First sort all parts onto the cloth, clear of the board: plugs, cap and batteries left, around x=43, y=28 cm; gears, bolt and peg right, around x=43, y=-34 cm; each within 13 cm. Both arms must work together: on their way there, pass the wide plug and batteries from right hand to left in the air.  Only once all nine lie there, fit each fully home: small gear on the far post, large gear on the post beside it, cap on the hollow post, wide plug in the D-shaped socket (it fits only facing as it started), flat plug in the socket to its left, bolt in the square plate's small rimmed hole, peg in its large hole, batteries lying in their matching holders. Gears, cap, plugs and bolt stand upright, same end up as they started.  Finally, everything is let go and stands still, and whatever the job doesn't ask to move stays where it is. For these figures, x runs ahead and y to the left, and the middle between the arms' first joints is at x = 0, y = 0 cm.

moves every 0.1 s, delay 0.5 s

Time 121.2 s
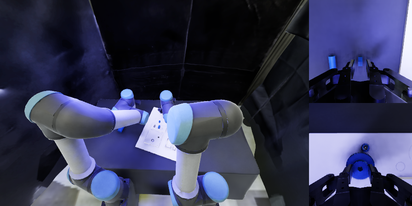C548 R518717413507598520594500466031 L452722405500600500594500465024

R502500504489500504490
R502500503488500505490
R501501502488500505490
R501501501492500503490
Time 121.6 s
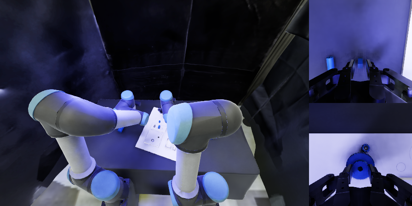C548 R518717413507598520594500466031 L452723405500600500594500465024

R501501502494500503490
R501501501497500501490
hold
hold
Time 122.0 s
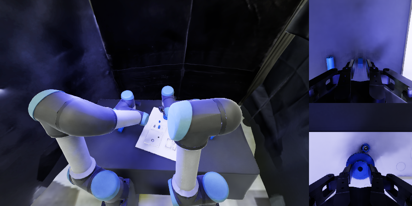C548 R518717414502600506594500466031 L452723405500600500594500465024

hold
hold
R500503500 L500499500500501500476
R500506500 L500498500500501500476
